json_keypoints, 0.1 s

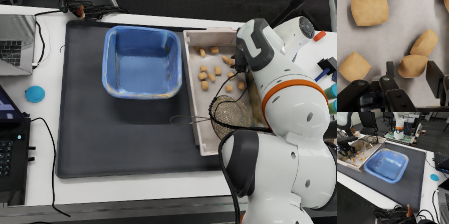R 717 -224 38, 16 19 -97, 98 -11 14, 38. Camera 299 200 855, 23 -16 -96, -3 -99 16
{"arm": {"points": [698.3, -246.7, 154.2, 688.6, -220.8, 33.9, 745.5, -227.1, 41.8]}}

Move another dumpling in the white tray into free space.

{"arm": {"points": [702.3, -244.9, 145.9, 693.1, -218.0, 25.7, 749.9, -225.5, 33.6]}}
